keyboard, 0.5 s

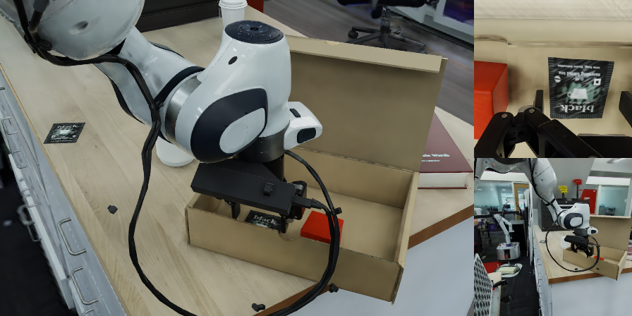R 38 569 619, 5 99 12, -93 0 37, 78. Camera 590, 0 58 81, 100 0 0

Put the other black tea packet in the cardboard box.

> a1 r14 x1
